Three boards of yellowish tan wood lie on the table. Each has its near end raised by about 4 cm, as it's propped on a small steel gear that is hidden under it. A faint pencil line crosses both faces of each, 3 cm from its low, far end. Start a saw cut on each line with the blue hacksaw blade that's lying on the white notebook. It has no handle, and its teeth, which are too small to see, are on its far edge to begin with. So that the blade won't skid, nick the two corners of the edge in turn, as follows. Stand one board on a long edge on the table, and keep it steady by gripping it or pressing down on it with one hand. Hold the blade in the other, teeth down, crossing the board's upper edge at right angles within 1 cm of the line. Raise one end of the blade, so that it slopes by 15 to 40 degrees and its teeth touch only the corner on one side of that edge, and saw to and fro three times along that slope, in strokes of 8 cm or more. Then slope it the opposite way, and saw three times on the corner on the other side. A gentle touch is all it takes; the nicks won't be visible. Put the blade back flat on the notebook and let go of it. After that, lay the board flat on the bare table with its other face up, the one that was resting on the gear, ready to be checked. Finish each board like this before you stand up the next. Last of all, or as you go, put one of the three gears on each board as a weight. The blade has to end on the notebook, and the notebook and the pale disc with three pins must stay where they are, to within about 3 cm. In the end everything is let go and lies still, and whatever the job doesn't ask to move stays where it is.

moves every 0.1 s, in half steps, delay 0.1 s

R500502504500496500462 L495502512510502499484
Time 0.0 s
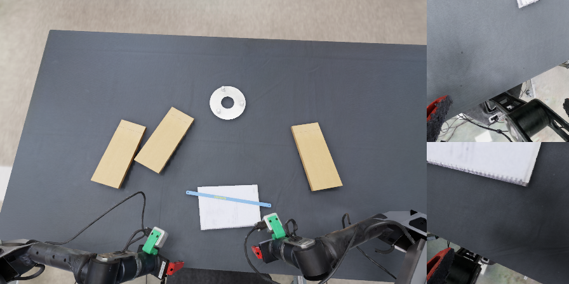C577 R535696216480598499595520526097 L461698207547588496584454471096

R501504510502492498463 L491502523518504499484
R501504512502488498476 L487502525522506499490
R501504512502492500494 L489502515514504499500
R501504514502494500500 L491502513514502499500
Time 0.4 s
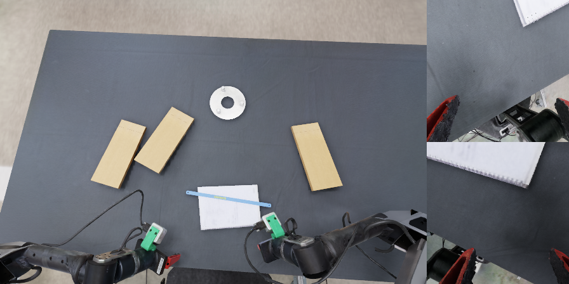C577 R535697217481598498593519532061 L460698213547588506583459462081

R501504514502490498500 L491502519518504499500
R501504516504490498500 L487502521520506499500
R499504514502494498500 L489500513514504499500
R499504514502492498500 L487502515514504501500
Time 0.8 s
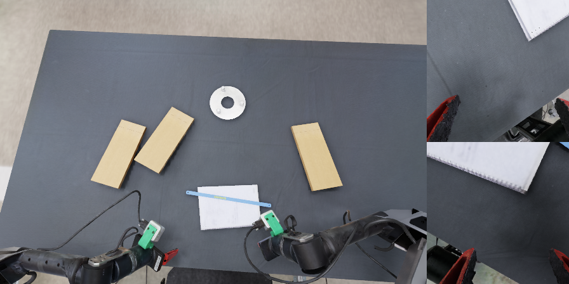C577 R536698219481598498591518538060 L458698218547587516581464454081

R499504514502490500500 L489502519518506503500
R499504514502490500500 L487502521520506503500
R501504512502492498500 L491502513514504501500
R501504514502492498500 L489504513514504501500
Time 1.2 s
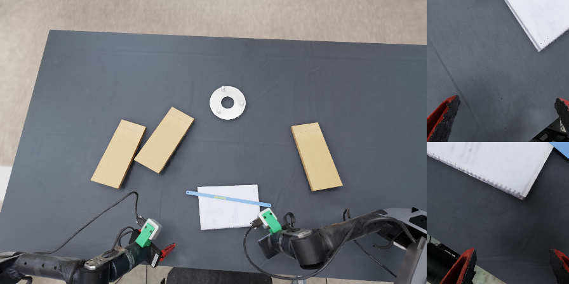C577 R536698221482598498588517545060 L455698223547584526579473445081

R499504514502490500500 L489502519518508503500
R499504516504490498500 L485504523520508505500
R499502512502492498500 L489504515514504503500
R499502512502492500500 L489504513514504505500
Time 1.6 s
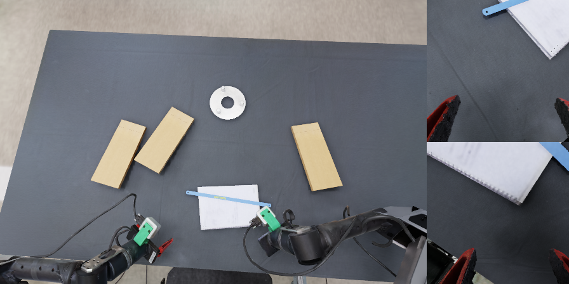C577 R536699222484599498584515552060 L453698227546581535577483438081

R501504514502490500500 L489504519518506505500
R501506516502490498500 L487504523520508507500
R501504514502494498500 L489506513512504505500
R499502514502492498500 L491504513512504505500
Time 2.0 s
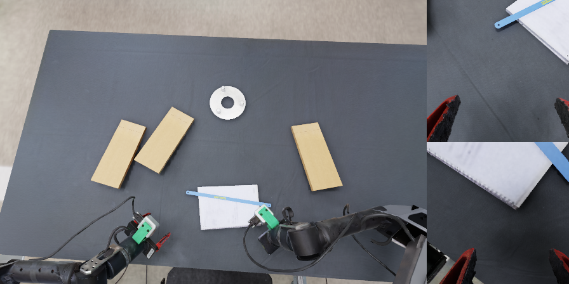C577 R537700224484599497581514557060 L452698232545578543574494433081

R499502514502488500500 L489504519516508507500
R499504516504488500500 L487504521520508507500
R501504512502494498500 L491504513512504505500
R501504512502494498500 L491506511510504507500
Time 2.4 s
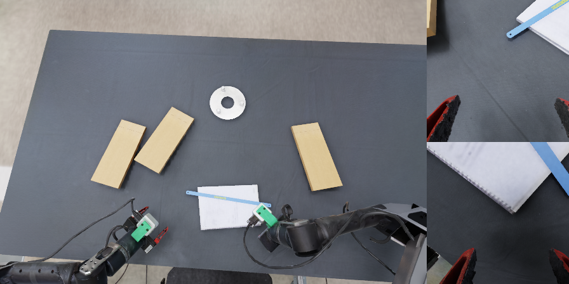C577 R537700226485599497576513563060 L449698236543574551571507430081

R499504514502490498500 L489504519517508509500
R499504516502488498500 L487504523521508511500
R499504518504488498500 L487506521521508511500
R501504518504488498500 L487506521521510511500
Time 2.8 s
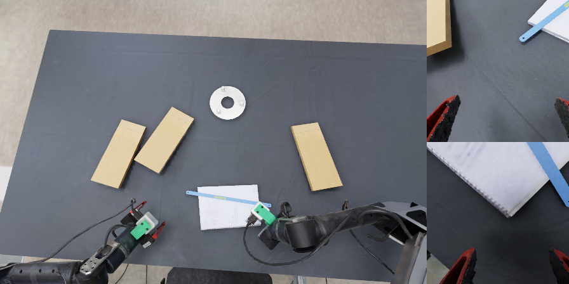C577 R537701228486599497571512569060 L448698241541570558566521428081

R501504516502488498500 L487506519519508511500
R501506518502488498500 L485506521519508513500
R499506518504486500500 L487506521521508515500
R499504516504488500500 L489506521519508513500
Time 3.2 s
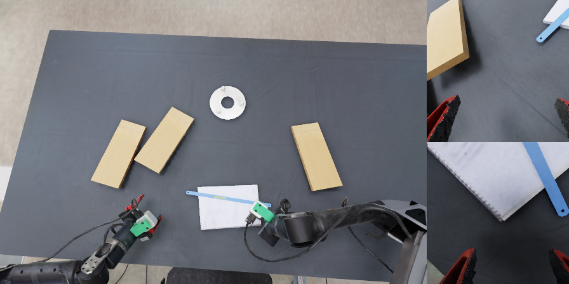C577 R537702230488599498564510576060 L445698246539564566558539429081

R499504516502488498500 L491506519519508513500
R499506518502488498500 L491504521521510515500
R499504516502488498500 L493506516517508513500
R499504516502488498500 L495506518517508513500
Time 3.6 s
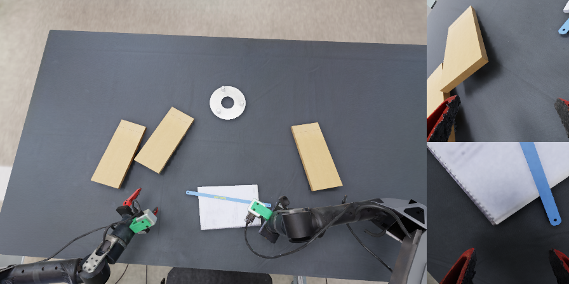C577 R538703233489599498557508582060 L442698252536558573549555433081

R499504518504486498500 L495504520521510515500
R499504516504488500500 L497504518517508513500
R501504516504488498500 L495506516517508515500
R501506518502488498500 L495504520521510517500
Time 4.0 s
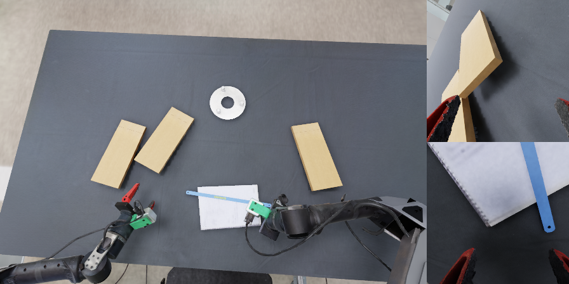C577 R538704235490600498548506588060 L439698257533550580537571440081

R499504516502490498500 L497506516517508515500
R499504518504490498500 L497506514515506515500
R499504516504486500500 L499504516517508515500
R501504516502488498500 L497506516517508515500
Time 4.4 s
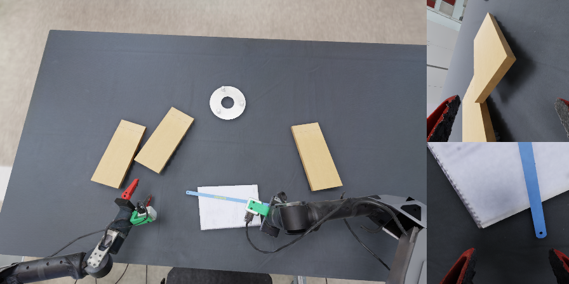C577 R538704237491600498541505591060 L437698261532544584526581448081

R501504516502490498500 L497506516515506515500
R499504516504490498500 L499506514513506513500
R499504514502492500500 L501504512513506511500
R499504512502492500500 L501504510511506511500
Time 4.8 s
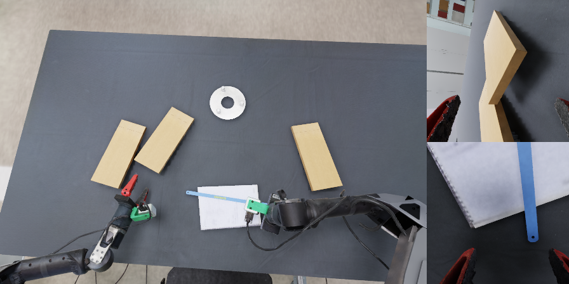C577 R538705239492600499533504594060 L435698265530538588514589457081

R501502510 L504506504504504506500
R501502510502496498500 L504504504504504506500
R501502510502494498500 L504502506508504507500
R499502512502494500500 L502502506508504507500
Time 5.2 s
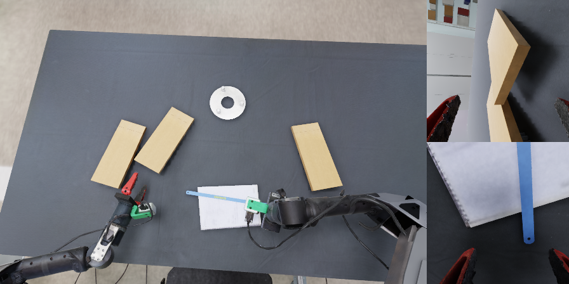C577 R538706240493600499528503596060 L434698267530534589506593463081

R499502512502494500500 L504504504506504508500
R499502510 L502504504506504506500
R499502510502496498500 L504504504506504506500
R499502510 L504506502504504506500
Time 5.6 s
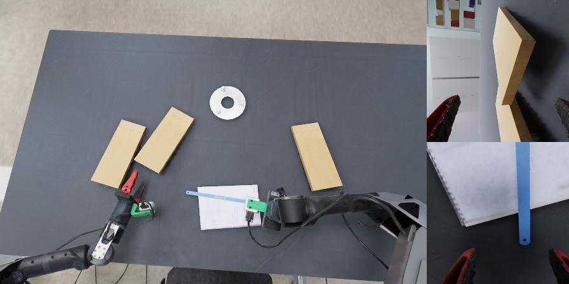C577 R539706241493600499525502597060 L434698269529531590500595468081

R499502510502496500500 L504504502504504504500
R501500510502494500500 L504504504504504504500
R501500510 L504504504504502506500
R501502510502496498500 L504504504504502508500
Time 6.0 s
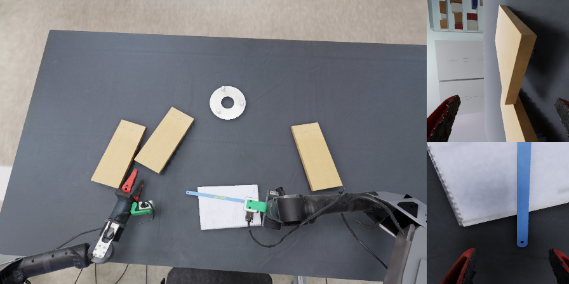C577 R539706241494600499521502598060 L433698270529529591496596471081

R501502510 L504502504506504506500
R499502510502496500500 L500502504506502506500
R499502510502494500500 L500504504506502506500
R501502510 L504504504504504506500
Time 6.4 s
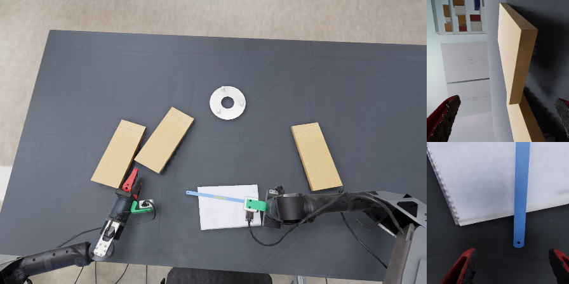C577 R539707242494600499517502598060 L433698272529526592490597477081

R501502510 L504506502
R498500508 L506504498
R498500506 L506502498
R498500506 L506500498
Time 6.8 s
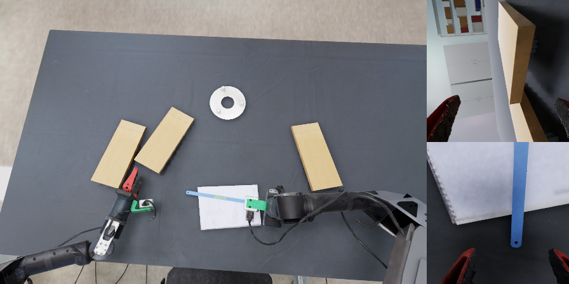C577 R539707243495600500517501598060 L432699272529526592487597477081

R498500506 L506500498
R498500504 L506500498
L504500498
hold
hold
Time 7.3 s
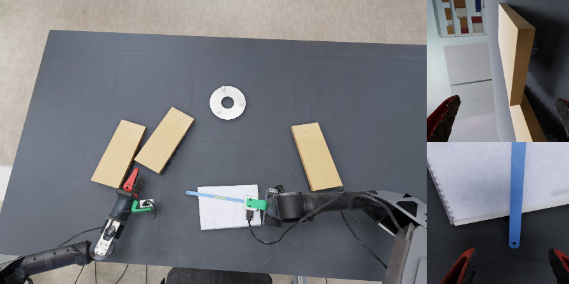C577 R539707243495600500517501598060 L433699272530525592487597477081

hold
R498508502500498500484 L507504510
R498514504500498500484 L513506519
R498520502500498500491 L518508527
R498524498 L520504531
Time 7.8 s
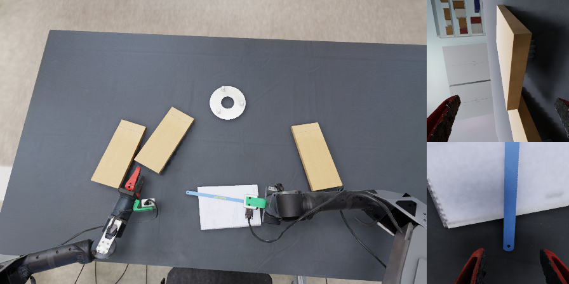C577 R539708245494600501516500599045 L434700273530526592488596477081

R498520494 L516500525
R498518494 L516498525
R500520496 L514500527
R500524496 L516500533
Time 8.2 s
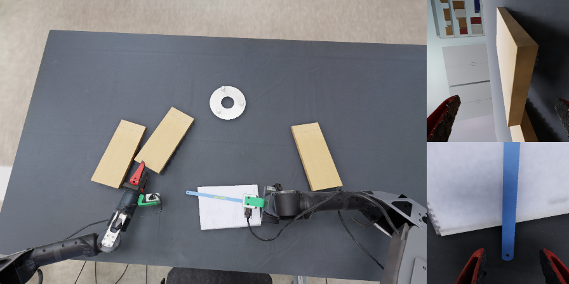C577 R538712246494600502516499599045 L437701278530526592488596477081

R500520494498498500500 L514498525
R498520494 L516498525
R500522496 L514500527
R500520496 L514498525
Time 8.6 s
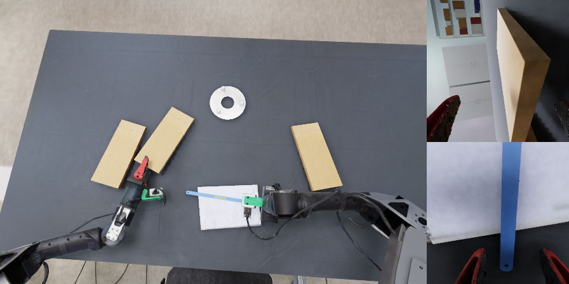C577 R538715246494600502515499599045 L440702282530526592488596477081

R500516494 L511496521
R500510494498498498460 L505496514502500500460
R500506494498498498460 L500496508502500500460
R500504494500498500468 L498496504502500500460
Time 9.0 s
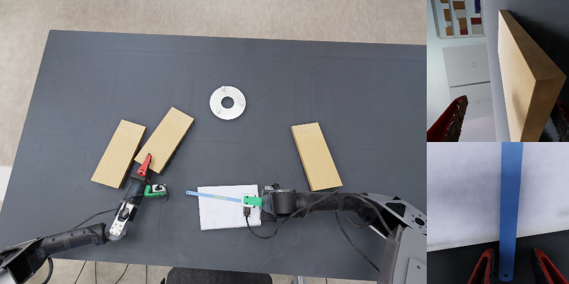C577 R538716246494600501515500599022 L441702284530526592488597477058

R502504494500500500488 L498496504502500502460
R502504494498500500489 L498496504502500502465
R502504496498500500489 L498496504502500500482
R502502496 L498500504500500500486
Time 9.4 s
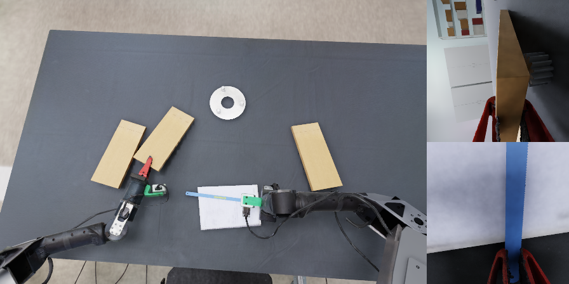C577 R537717246494600502514499599012 L441702284530525592487597478016

R502502496 L498500502500500500486
R500502496 L498500502500500500486
R498460498 L500466500496500502490
R496418502 L502434498494502504490
R499392512502500502490 L504418492490508505490
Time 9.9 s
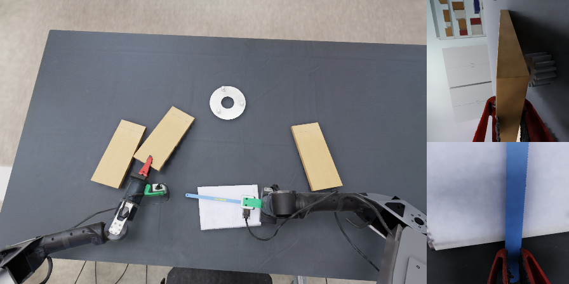C577 R537711243494600498514503599012 L442698283531530590486595473016

R505390520504502504490 L503412488492514506490
R512398507500504506490 L505414484493518510490
R516402503498506508490 L509420477491524513490
R518408495497510512490 L514428469489528513490
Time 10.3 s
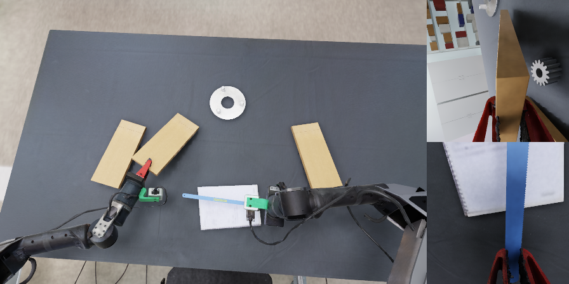C577 R538695243491600496515505599012 L444689279538541583477591465016

R520414493495512516490 L514430467491530513490
R520434493495510514490 L511442475494522508490
R516454499497510510490 L505452486498516504490
R512464495497508510490 L505462488500514504490
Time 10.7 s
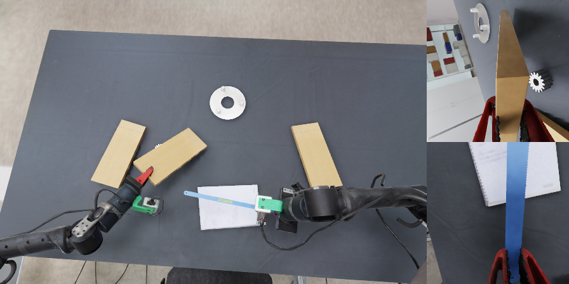C577 R540682240481598491520512597012 L447681272548553570464585461016

R508466494497506512490 L509466485498514504490
R510468495497506510490 L509470485498514502490
R510468495497508510490 L511470485500514500490
R508466494497508510490 L511470483498516502490
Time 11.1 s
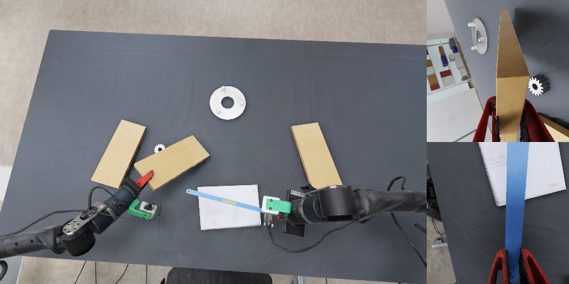C577 R541676237473595487523519595012 L449678268553558562457581461016

R510464493497508512490 L513472479496516502490
R508464494497508512490 L515468481498516500490
R508472496497508510490 L511472487500512500490
R506472494497506510490 L511476485498512498490
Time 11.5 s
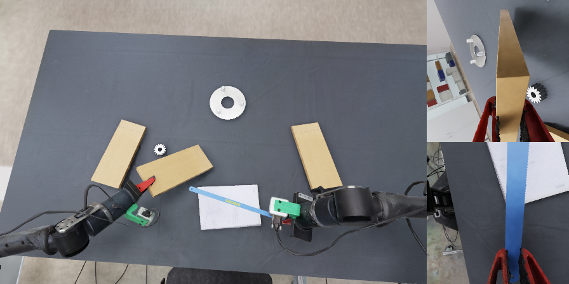C577 R542672235466593485526525593012 L451675264557562555452579461016

R506470492495508512490 L513478479496516498490
R507466492495508514490 L515476475494516496490
R507468492495510512490 L513476479496516496490
R507468492495510512490 L515478477494516494490
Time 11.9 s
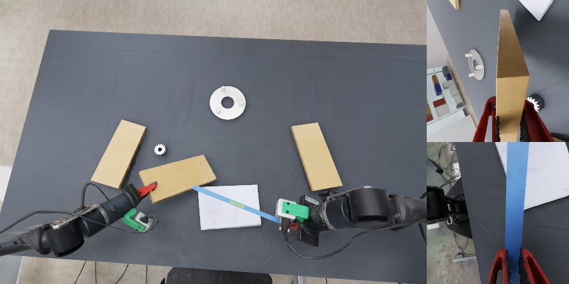C577 R543667232458589481527532591012 L453674259562565545448576462016

R505468490495510514490 L515480477492514493490
R505468490495510516490 L513482477492514493490
R503474490495508514490 L511484481494512494490
R503476490495510512490 L511486481490510493490
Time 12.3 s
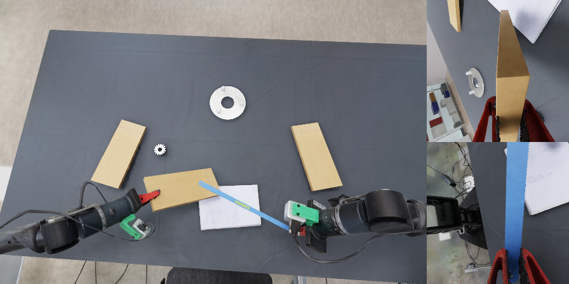C577 R544662229447582479529541587012 L456672253568566532446575462016

R501474488493510514490 L515486479487510489490
R501474486493510516490 L517488477487510487490
R502480492495508512490 L513490481491508491490
R501482490495508512490 L513494481487506489490
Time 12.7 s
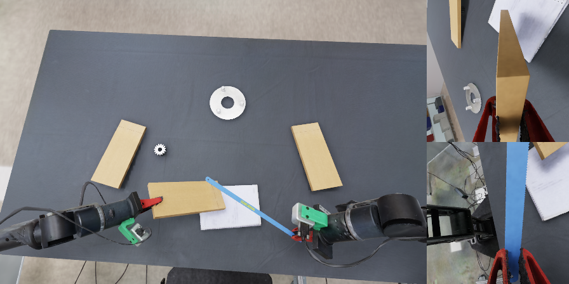C577 R544658227439576478529547583012 L458671249573565522447574459016

R497482486493510516490 L515496477483506485490
R499482482491510519490 L516496473481506483490
R501488488493508510490 L511498481487502489490
R499490488493508510490 L513502481485500489490
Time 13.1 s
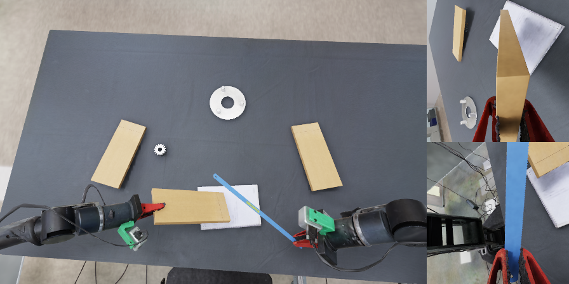C577 R543655224430568477528555579012 L460671244578561511450573454016

R493488484491510517490 L517504477481502483490
R493488482489510519490 L518504473477502481490
R493492482489512519490 L516508471475500483490
R491496481489512519490 L518510471475498483490
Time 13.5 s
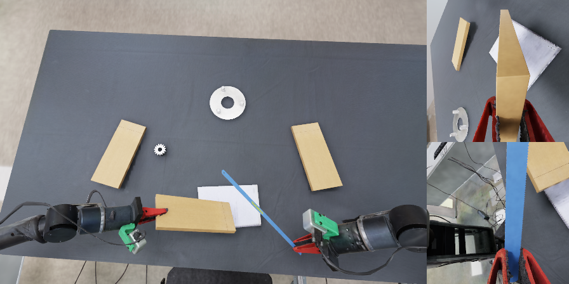C577 R542653221422559477526563574012 L461672241583555504455571446016

R493498480489510517490 L517510475477496483490
R491500481487510519490 L517512475475496483490
R487500481487510519490 L516516473473496484490
R489504481487510517490 L517514475475494483490
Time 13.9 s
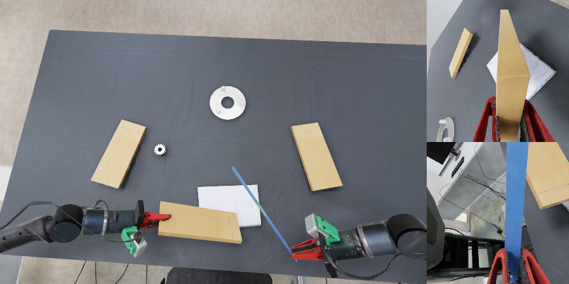C577 R539653217413545478521572566012 L464674236589545497464565433016

R487506481489510517490 L517516475475494485490
R485508481487510519490 L516518473473492486490
R485508481487510517490 L514518473475492485490
R485510483487510515490 L514518471473492488490
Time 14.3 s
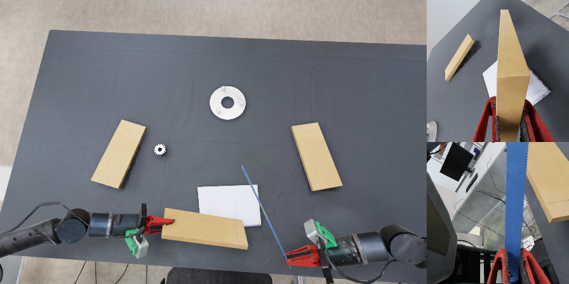C577 R536655213407532481515579559012 L466677232593536495473558423016

R485512483489510517490 L514520471471492488490
R485512483487510515490 L516520473473492488490
R485514483487508513490 L516522473473492490490
R485514485489508515490 L514522471475492489490
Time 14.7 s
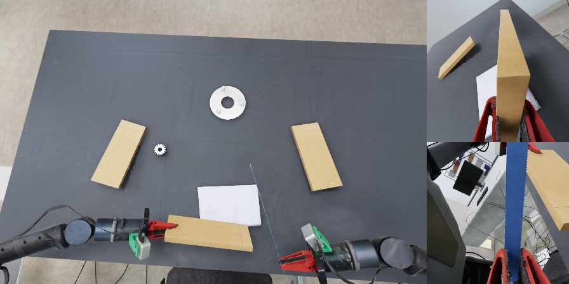C577 R534657210403521486510584553012 L468681229596529496482546413016

R483516485489508515490 L514522469473492490490
R489512491491504509490 L511514475480494493490
R490512493492504506490 L513514475482496495490
R488512493494506508490 L514516473480494493490
